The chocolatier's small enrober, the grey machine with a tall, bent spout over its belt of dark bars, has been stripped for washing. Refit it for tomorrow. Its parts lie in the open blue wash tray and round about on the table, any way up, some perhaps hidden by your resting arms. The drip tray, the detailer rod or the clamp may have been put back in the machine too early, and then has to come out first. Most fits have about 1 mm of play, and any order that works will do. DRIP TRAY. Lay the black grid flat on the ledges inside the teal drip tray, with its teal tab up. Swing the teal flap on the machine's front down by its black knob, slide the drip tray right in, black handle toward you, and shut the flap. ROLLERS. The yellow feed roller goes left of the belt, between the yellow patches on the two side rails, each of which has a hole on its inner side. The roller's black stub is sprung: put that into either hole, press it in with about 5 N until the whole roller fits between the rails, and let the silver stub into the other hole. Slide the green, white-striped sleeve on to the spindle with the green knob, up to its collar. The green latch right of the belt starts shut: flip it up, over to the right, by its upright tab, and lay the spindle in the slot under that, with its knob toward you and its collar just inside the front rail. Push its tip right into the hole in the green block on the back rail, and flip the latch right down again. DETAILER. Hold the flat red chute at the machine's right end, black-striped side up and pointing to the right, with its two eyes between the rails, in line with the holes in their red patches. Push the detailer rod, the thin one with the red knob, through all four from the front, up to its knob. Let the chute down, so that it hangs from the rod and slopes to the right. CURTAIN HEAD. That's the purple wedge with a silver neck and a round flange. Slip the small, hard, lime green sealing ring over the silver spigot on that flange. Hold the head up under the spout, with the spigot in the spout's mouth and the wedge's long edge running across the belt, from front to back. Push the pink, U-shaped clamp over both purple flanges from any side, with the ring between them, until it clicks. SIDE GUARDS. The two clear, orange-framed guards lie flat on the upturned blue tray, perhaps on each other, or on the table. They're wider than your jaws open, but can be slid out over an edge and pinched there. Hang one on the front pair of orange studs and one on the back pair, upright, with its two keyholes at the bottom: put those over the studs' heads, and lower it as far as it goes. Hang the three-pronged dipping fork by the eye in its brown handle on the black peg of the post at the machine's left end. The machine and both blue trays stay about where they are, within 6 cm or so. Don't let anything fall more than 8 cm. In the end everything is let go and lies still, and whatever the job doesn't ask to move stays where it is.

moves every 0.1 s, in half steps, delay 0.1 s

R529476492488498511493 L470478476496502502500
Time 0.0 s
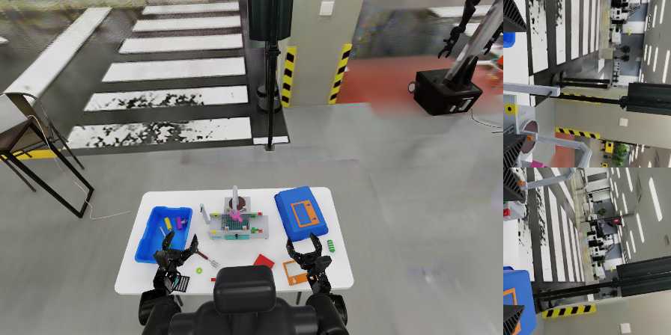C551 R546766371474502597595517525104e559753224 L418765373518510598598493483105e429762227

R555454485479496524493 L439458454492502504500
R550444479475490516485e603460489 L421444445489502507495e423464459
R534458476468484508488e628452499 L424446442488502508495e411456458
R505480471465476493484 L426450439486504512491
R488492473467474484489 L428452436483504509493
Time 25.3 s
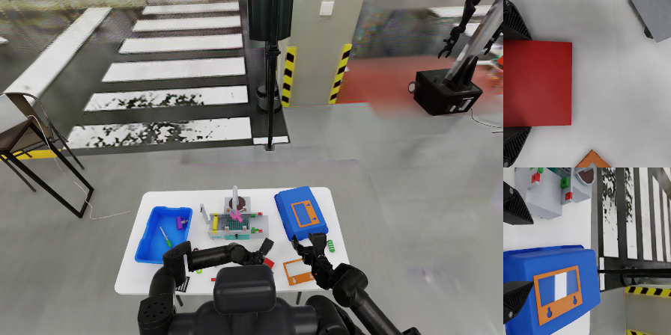C551 R549770368483551584598504517064e609728244 L506830347514597522585500447090e419743319

hold
R466498498520478491500 L500470500
R433496498539456483500 L499440502497500498490
R414510483536450483510 L493426505488498486490
R418514484536450483510 L483428509482494478490
R420510488539450483514 L466432511472490468490
R423514490539450480509 L460432512462488457490
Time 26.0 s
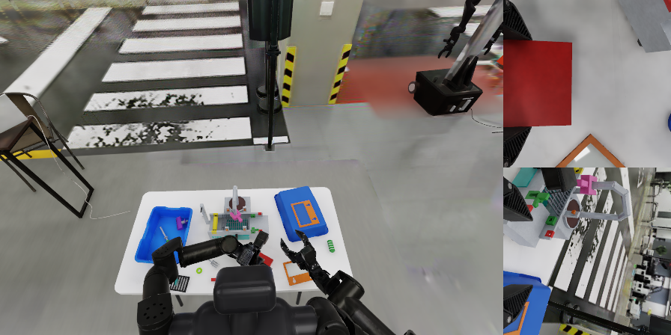C551 R529768366450523583579473555076e610729248 L503813346534594503583472453090e408738318

R423508495542450479512 L448436517460484453490
R423504498543450481509 L448436517463484450490
R424504499542450482512 L446438516466482450490
R426502500543452481508 L447440512466480450490e451502459
R426500503543452481512 L447440512467478448490e459510455
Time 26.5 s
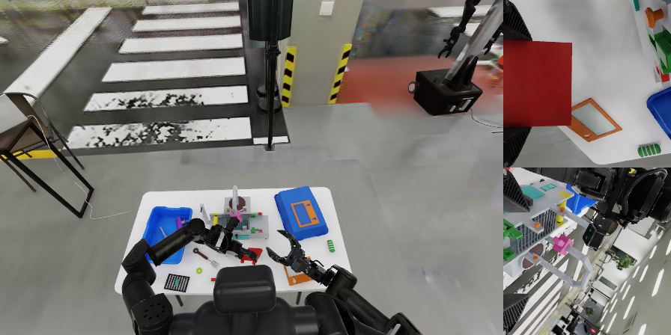C551 R508769363418506557541436566092e607737265 L491795348575564483562424481090e392734310

R423498503543450481508 L450440511469476445490
R424496506546452480510 L447442512474476446490
R424496506545452482507 L447442509475476445490
R425496504545450482505 L447442509478474444490
R425494507546450480500 L445442508481474444490
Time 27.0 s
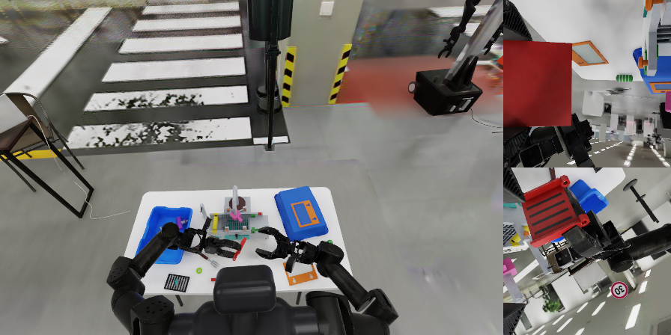C551 R489769361402507520503411546103e596747286 L480779351598519491519402508090e385737300

R425494507546450480500 L445440505483474444490
R424494506545450482500 L447442506486472443490
R454494510526472490500 L469472504492482468490
R486492512507494498500 L491502498497496495490
L499496504
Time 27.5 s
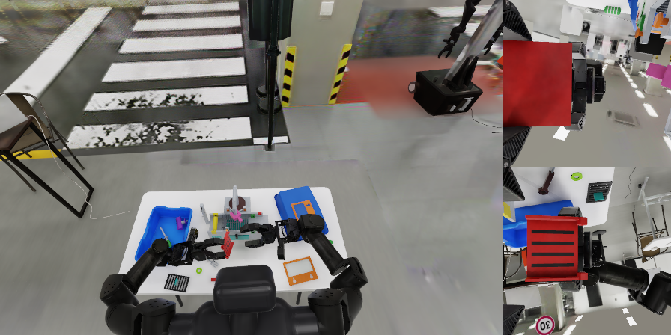C551 R476768362402516492483403518104e582748309 L471769351598483507482403518090e382741290

L499496504
hold
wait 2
R477506497501506493500
R460508496502510488500
R462502487502506494500
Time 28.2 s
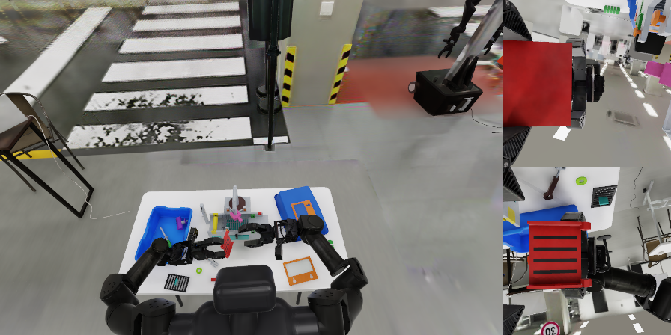C551 R472770362402522496478404518104e582748308 L471768352598483507482403517090e382740290

R469502491
R471504495500502497500
R474504497
R481500495
R485502496
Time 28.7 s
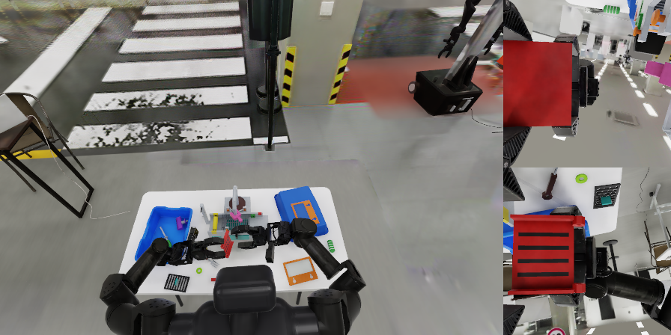C551 R466771361403524498476405518104e580751306 L471768352598483507482403517090e382740290

R484502498
R481502498
R483502499
R487502500
R493500502
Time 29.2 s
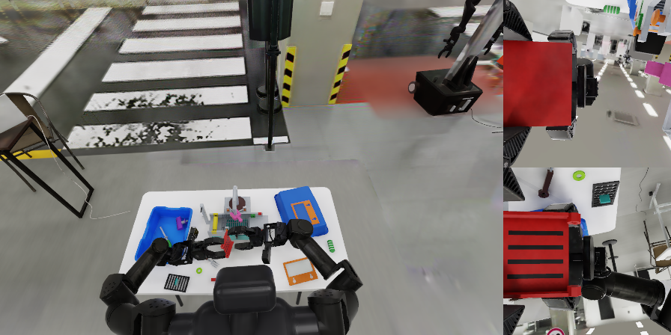C551 R462772360403524498476405518104e579752306 L471768352598483507482403517090e382740290

R496500502
R499500502500502500460
R499498502500502500460
R498498499500500500460
R500500500500500500460
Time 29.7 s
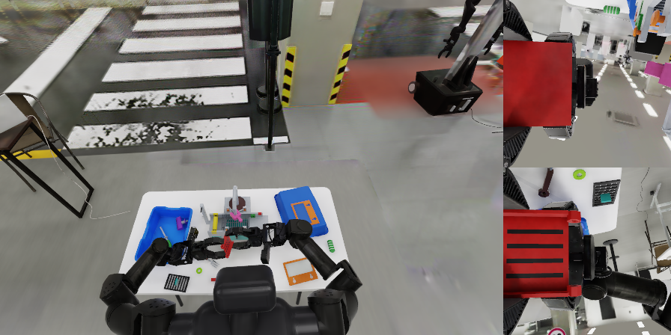C551 R462772361403524498476405519090e578752306 L471768352598483507482403517090e382740290

R500500500500500500460
R500500500500500500460
hold
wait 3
L500498500500500500514
L500498500500500500514
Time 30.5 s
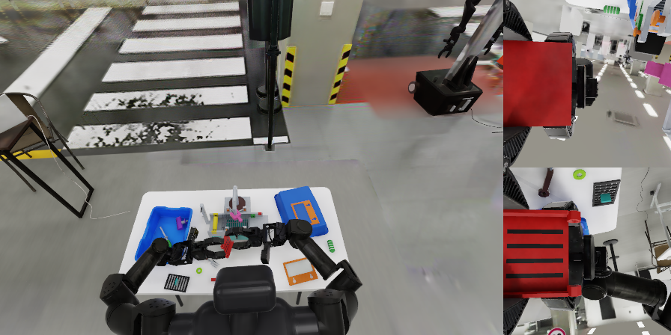C551 R462772361403524498476405519090e578752306 L471768352598483507482403517090e382741291

L500498500500500500512
L500502500500500500507
hold
hold
hold
